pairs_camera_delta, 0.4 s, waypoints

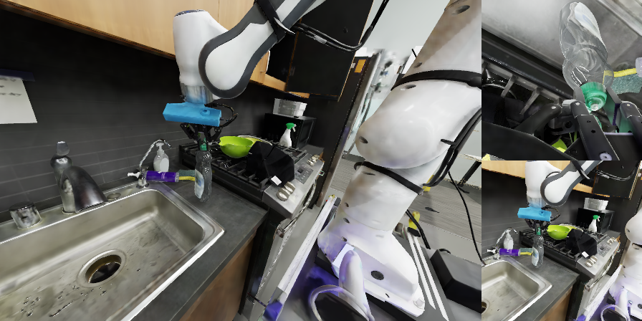R -132 -53 543, -8 72 68, -99 -13 2, 27. Camera 382, 13 -92 -38

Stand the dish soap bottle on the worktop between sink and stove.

position x=+99 y=+13 z=-34 rotation rx=-2.3 ry=+25.9 rz=+11.0 grip=-27
